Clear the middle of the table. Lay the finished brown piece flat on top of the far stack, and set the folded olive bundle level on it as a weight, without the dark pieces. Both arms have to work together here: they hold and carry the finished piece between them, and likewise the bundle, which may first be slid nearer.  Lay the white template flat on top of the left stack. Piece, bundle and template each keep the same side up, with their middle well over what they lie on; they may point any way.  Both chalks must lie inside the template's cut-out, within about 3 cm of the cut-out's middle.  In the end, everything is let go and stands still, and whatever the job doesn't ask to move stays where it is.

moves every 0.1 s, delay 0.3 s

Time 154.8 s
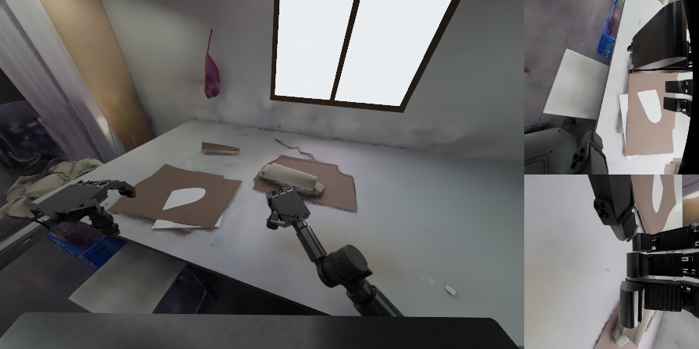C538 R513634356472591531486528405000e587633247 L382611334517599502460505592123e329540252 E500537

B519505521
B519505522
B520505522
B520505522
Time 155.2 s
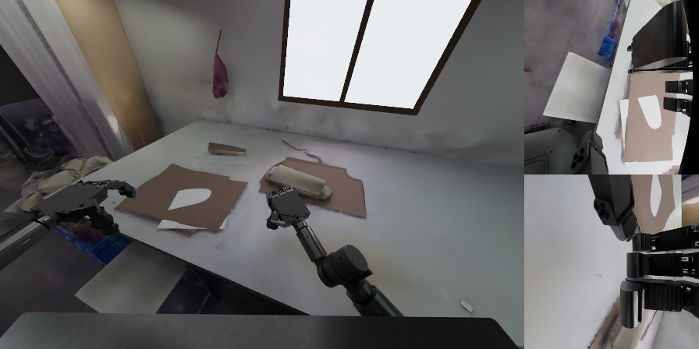C538 R513634356472591531486528405000e587633247 L382611334517599502460505592123e329540252 E500537

B520505522
B519505521
B519505522
B519505522
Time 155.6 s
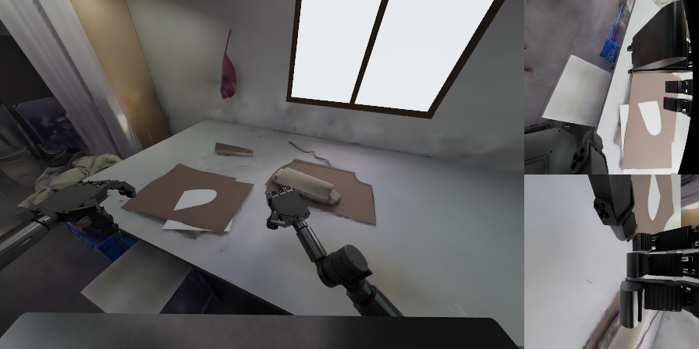C538 R513634356472591531486528405000e587633247 L382611334517599502460505592123e329540252 E500537

B519505522
B520505522
B520505522
B520505521
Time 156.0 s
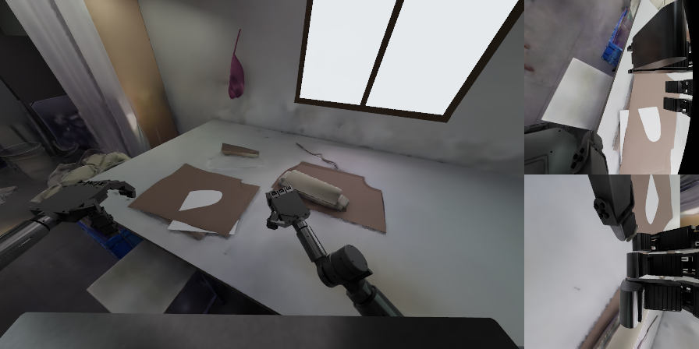C538 R513634356472591531486528405000e587633247 L382611334517599502460505592123e329540252 E500537

B519505521
B519505521
B519504522
B519504522
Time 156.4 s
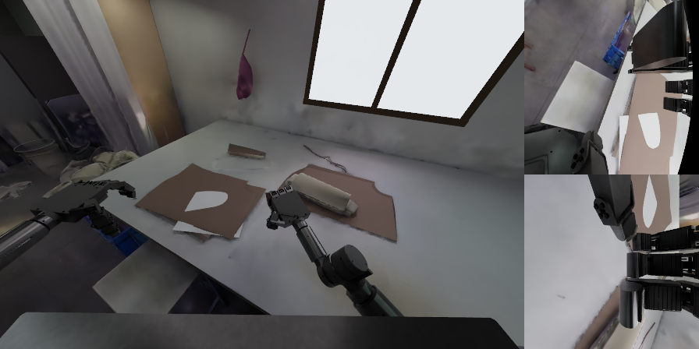C538 R513634356472591531486528405000e587633247 L382611334517599502460505592123e329540252 E500537

B520504522
B520505522
B520505522
B520505522
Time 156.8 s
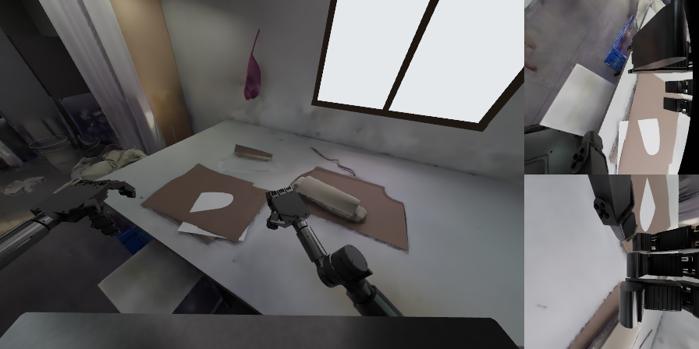C538 R513634356472591531486528405000e587633247 L382611334517599502460505592123e329540252 E500537

B519505522
B519505522
B519505521
B519504521
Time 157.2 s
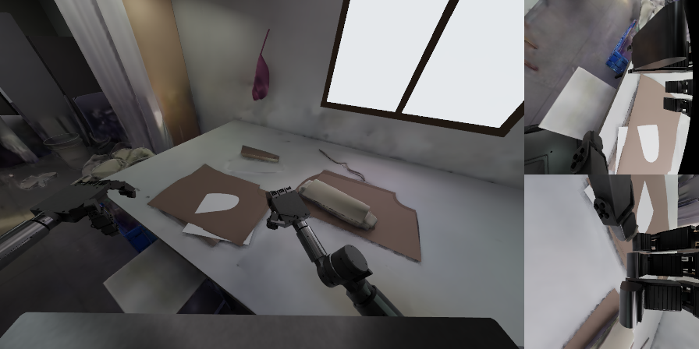C538 R513634356472591531486528405000e587633247 L382611334517599502460505592123e329540252 E500537

B520504522
B520504522
B520504522
B520505522
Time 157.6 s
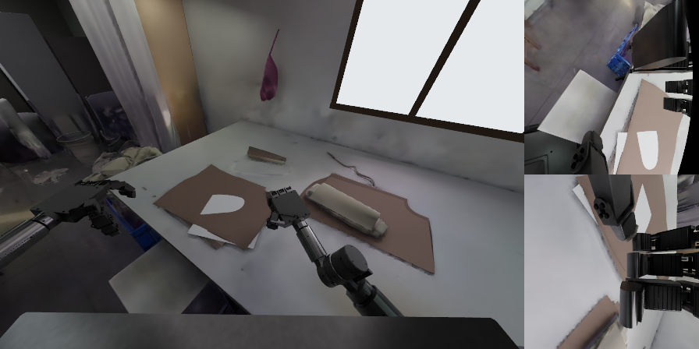C538 R513634356472591531486528405000e587633248 L382611334517599502460505592123e329540252 E500537

B519505522
B519505522
B519505522
B515503516
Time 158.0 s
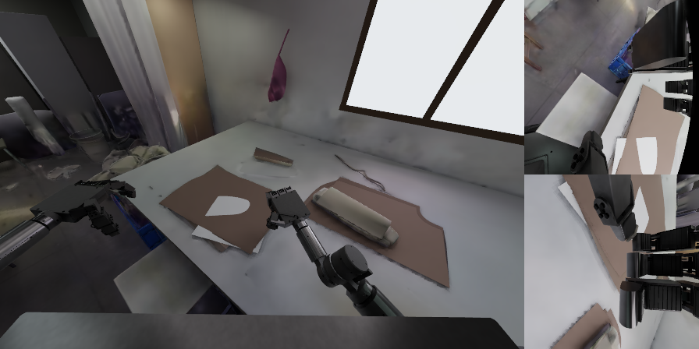C538 R513634356472591531486528405000e587633247 L382611334517599502460505592123e329540252 E500537

B510502510
B506501505
hold
hold
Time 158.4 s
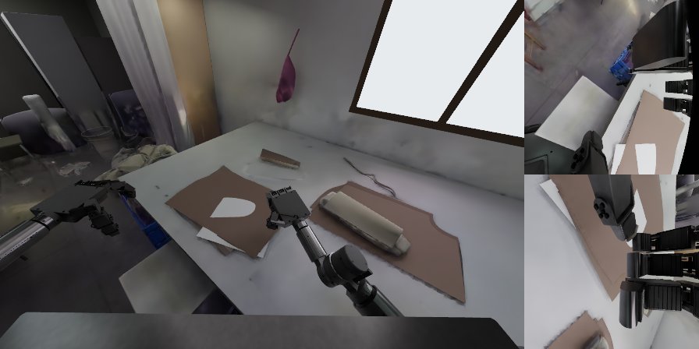C538 R513634356472591531486528405000e587633247 L382611334517599502460505592123e329540252 E500537

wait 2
R491514509498499500500
R483527517497499499500
R481531519497499498500
R480530519497499498500
